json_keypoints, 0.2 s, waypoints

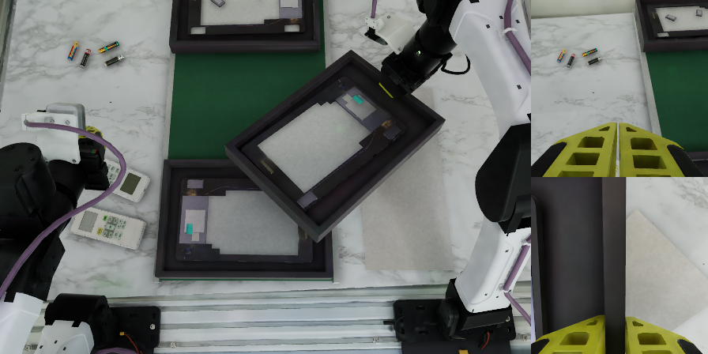R 392 -216 126, 1 20 -98, 65 -74 -14, 11. L 285 278 204, 87 -8 -48, -10 -100 -1, 0. Camera -1 -2 856, 30 2 -95, -2 -100 -3
{"right": {"points": [390.4, -239.6, 243.6, 381.7, -204.2, 128.3, 401.8, -227.2, 123.8]}, "left": {"points": [180.5, 288.2, 261.3, 284.4, 268.5, 203.8, 286.4, 288.4, 204.0]}}

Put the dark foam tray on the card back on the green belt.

{"right": {"points": [386.1, -226.2, 264.0, 402.6, -194.9, 148.9, 412.6, -212.2, 147.4]}, "left": {"points": [180.5, 288.3, 261.2, 284.4, 268.5, 203.7, 286.4, 288.4, 203.9]}}
